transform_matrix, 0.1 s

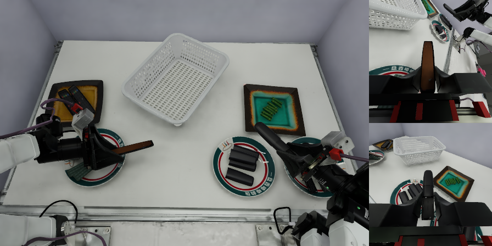R 217 -281 143, 81 56 -16, 58 -82 4, 32. L 229 191 93, 23 -94 -24, -76 -33 56, 35. Camera 1 5 707, 47 -1 -88, -2 -100 1
right matrix: 0.111 0.577 0.809 0.217 0.126 -0.816 0.565 -0.281 0.986 0.039 -0.164 0.143; gripper: 0.032
left matrix: 0.609 -0.758 0.233 0.229 -0.055 -0.333 -0.941 0.191 0.791 0.561 -0.244 0.093; gripper: 0.035

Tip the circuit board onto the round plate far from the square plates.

right matrix: 0.155 0.528 0.835 0.203 0.082 -0.849 0.522 -0.302 0.984 -0.012 -0.175 0.132; gripper: 0.020
left matrix: 0.710 -0.654 0.263 0.222 -0.024 -0.395 -0.918 0.214 0.704 0.645 -0.296 0.096; gripper: 0.000
